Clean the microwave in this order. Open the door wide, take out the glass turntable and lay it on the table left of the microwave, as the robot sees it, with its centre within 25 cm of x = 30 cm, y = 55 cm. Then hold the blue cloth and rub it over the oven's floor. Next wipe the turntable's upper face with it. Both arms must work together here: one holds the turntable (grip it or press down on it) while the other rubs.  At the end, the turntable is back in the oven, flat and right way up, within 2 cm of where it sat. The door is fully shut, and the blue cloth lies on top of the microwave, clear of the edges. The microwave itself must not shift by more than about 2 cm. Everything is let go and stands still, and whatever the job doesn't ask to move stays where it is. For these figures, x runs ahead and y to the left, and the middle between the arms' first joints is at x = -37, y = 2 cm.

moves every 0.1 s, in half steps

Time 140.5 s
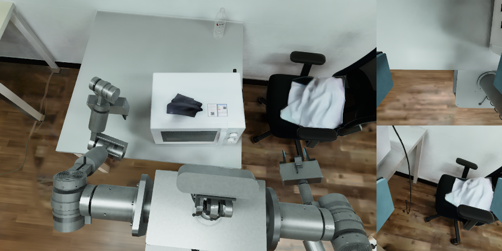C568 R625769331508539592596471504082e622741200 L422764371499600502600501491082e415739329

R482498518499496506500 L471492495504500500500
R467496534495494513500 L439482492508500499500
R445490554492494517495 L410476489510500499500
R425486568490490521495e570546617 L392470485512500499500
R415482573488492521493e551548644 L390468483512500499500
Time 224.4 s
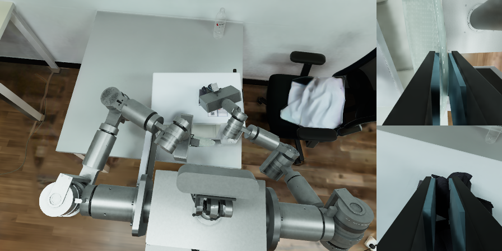C568 R529747396470563572593500538009e600728315 L502738327503599510486510402006e446678346

R507518493502500498540 L520620536516484502496
R504508498500500498540 L517620545521486504496
R500502500500500500540 L509614551524490502496e513544493
R500500500500500500530 L509610563528490499496e511544491
R500500500500500500526e509488511 L499602572536494500496
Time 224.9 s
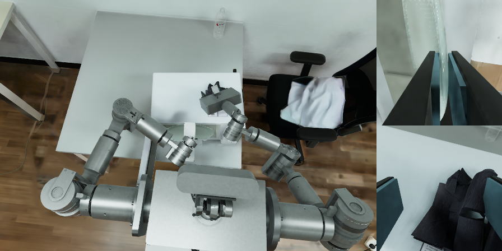C568 R530749395471564572593500538066e601729315 L507765340501595530496530405006e449692345

R500500500500500500516e511486511 L497600573542500500496
L490590563544504499496
L483582552544504499496
L483568532540502500496
L483558510534502501496
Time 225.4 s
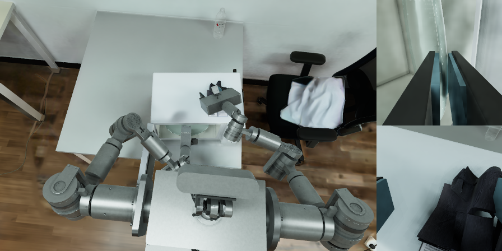C568 R530750395471564571593500538082e603728316 L504789356504573568496568427006e453710339

L486546499524502502496e507566467
L492532499518500502496e501560470
L496518496508498501496
Re507492505 L498506498
Re505492506
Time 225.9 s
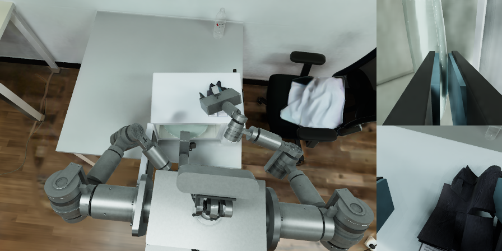C568 R530750395472564571593500537082e603727316 L502795356503565576496576435006e454719334

hold
hold
hold
hold
R500474500 L495516507
R500448500 L489530515
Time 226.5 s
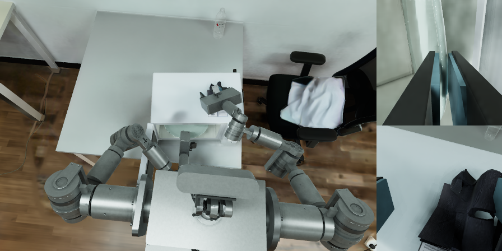C568 R531747395472565571593500537082e604726317 L502797357504565576496576435006e453720333

R512440497 L488536517
R525442491 L486538518e477528492
R559464484498502502500 L490536517e477530490
R588484477496504502500 L491536515
R612490472496504502500e570538473 L493534515
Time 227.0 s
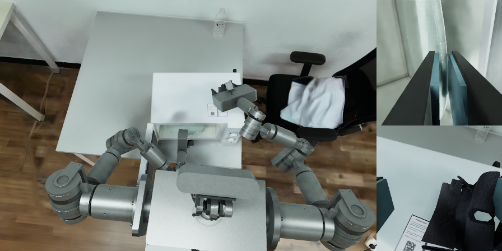C568 R545736390472565571593501536082e614724319 L500805363504564577496577436006e449725332

R623492465496504504500e575544464 L497532514
R617492466497506506500 L497528514
R612494470496504502500 L499528512e491520487
R592496475496504502500 L501528510e490522485
R568496481e536516474 L497528512
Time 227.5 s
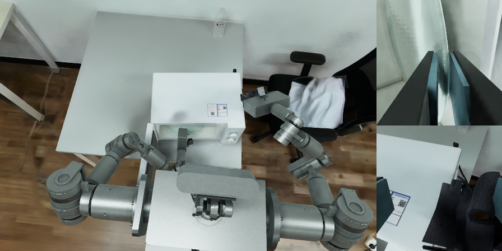C568 R572734383473566570595506532082e631730311 L500812367504564577496577436008e449729329

R537498490e511514485 L499514508500500500514
R508500499 L498502502500500500509
L500496502500500500511
L501494506500500500507
L501494506500500500508e488506501
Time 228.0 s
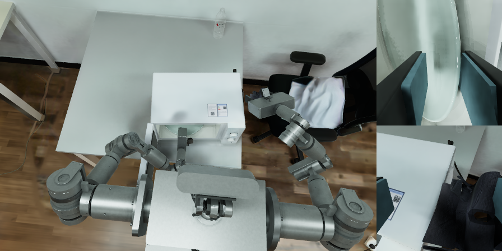C568 R577734382473566570595506532082e633732309 L500813368504564577496577436025e448730329

L498496504500500500505e486508499
L497500488
Re488508499 L498498478
Re486508497 L499490470
L499480468
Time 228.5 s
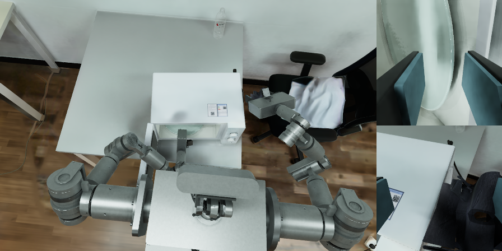C568 R577734382473566570595505532082e632733309 L499811365503564577496577436030e447731328

L501478470
L501478474
L501490486e492506497
Le492508497
L498502498
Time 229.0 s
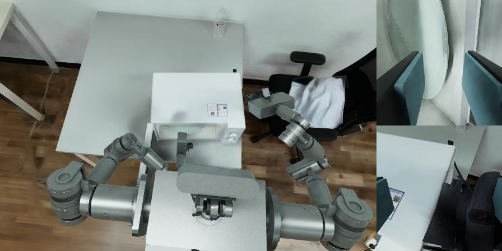C568 R577734382473566570595506532082e632733309 L500807359504564576496577436030e446732328

hold
hold
hold
R494500501500500500482 L497484490491500495500
R490500501500500500482 L494468481485500489500
R488498503500500500475 L489448475478498484493
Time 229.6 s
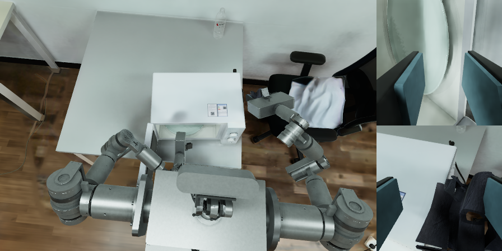C568 R576734382473566570595506532062e631733309 L499802356507570571501571430028e441729332

R488498503500500500481 L487436469470498481493
R486500503500500500473 L489418473466498477490
R484500504500500500479 L493408475463496474492
R479500506500498500476 L506394481467492473490
R473500509500498500482e470504505 L518378482469490473492
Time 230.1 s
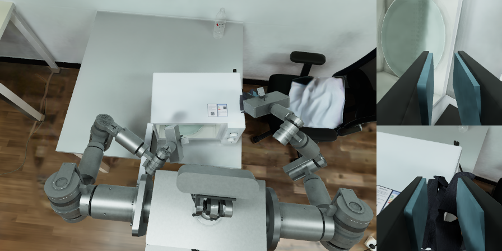C568 R572734383473567569595505532023e628733310 L497782350520585548516546413015e425718342

R455502515502494500492e463502508 L520382498473490473493
R436506519502488500500 L516386516477490472495
R434508521502488498500 L498402540480494466492
R434506521504488498500 L480416556484496461494e384494488
R434508521502488498500 L474436563492496465500e391514473
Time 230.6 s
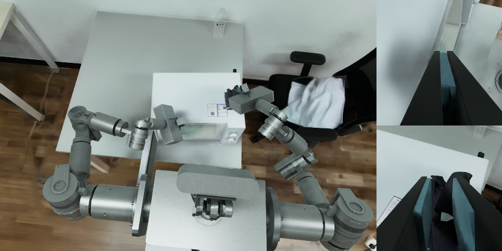C568 R557736388467566568591504541016e619732313 L499753355544584531531518407000e407707345

R434508523502488498500 L480458558497500466500
R430506523504488498500 L501480572498500462500
R430506521504488498500 L519494591500500460500
R434514519502488498500 L537510585500500460500
R438520518502490498500 L546518580502498460500
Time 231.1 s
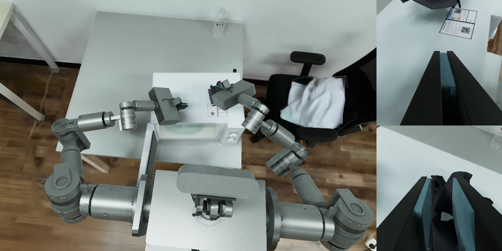C568 R539739394461565566586501551016e609728316 L503747375573562529533505406000e390715336

R457530510502494500500e492492505 L548524555501500470500
R474540501502496500500e506500499 L544526538500500480500
R492542499 L542524522499500490500
R494538497 L535522512
R496538496 L521512506
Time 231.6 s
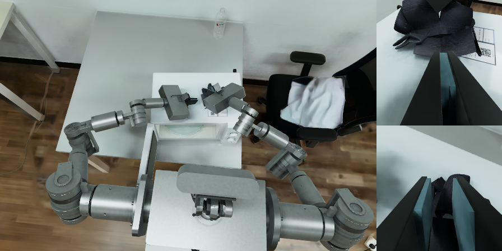C568 R530747395458563565584499555016e608729316 L515753385582549529534499406000e398722335

R496534496 L504502502
R498520496e506500499
R500506498e509492505
hold
hold
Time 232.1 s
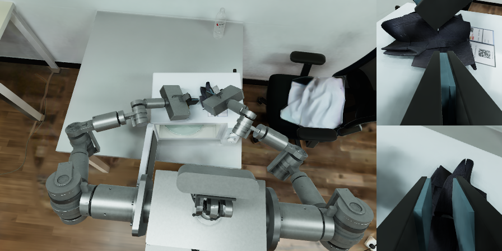C568 R529751395458563565584499555016e608730315 L516754385582549529533499406000e400723336

hold
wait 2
L515506505
L531512509
L539512508
L539512510
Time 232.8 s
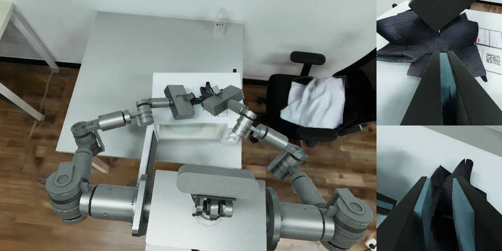C568 R529751395458563565584499555016e608730315 L521756387582549529534499406000e405723337

L533514509
L527516507
L512510503
L504502500
hold
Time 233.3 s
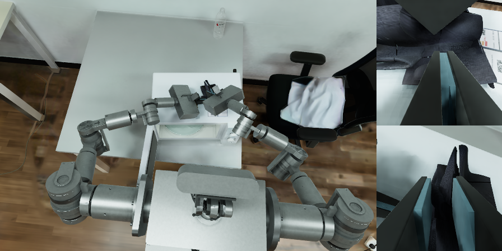C568 R530751395458563565584499555016e609730315 L526759388582549529534499406000e410723338

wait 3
L500502500
hold
L500502500
L500504500
L500504500
L500504500
L500504500
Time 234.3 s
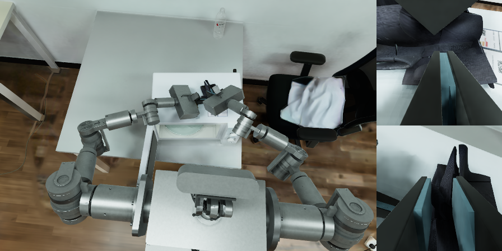C568 R530751395458563565584499555016e609730315 L526759388582549529534499406000e410724337

L500504500
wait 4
L498502500
L500502500
L500502500
hold
L500502500
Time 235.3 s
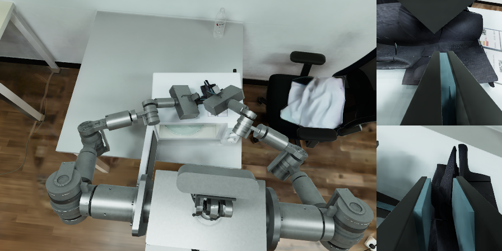C568 R530751395458563565584499554016e609730315 L526759388582549529534499406000e410724337

hold
hold
hold
R502498502500500500504 L500502500
R504496502
R504494504500500500508
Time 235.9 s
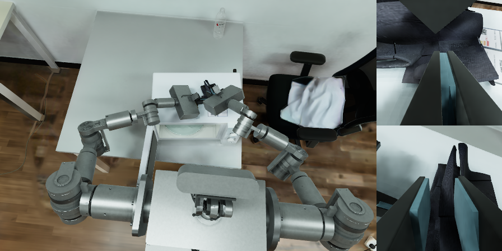C568 R530750395458563565584500555021e609730315 L526760388583548529534500406000e410724337

R504494504500500500507 L500502500
R506488503500500498510
R509484505500500498507 L500502500
R507480505502498500509
R509476505502498500507
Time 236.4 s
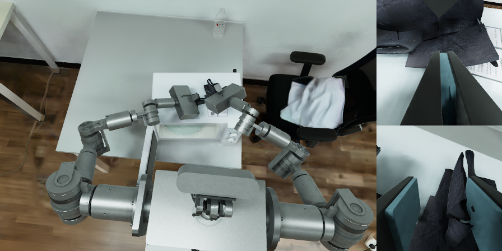C568 R532748396458564564584500555037e610728317 L526760388582549529534499406000e410724337

R511472505500500500511 L500502500
R513466505500500500509
R514462503502500500513
R516458502502500500510 L500502500
R514460503500500500511
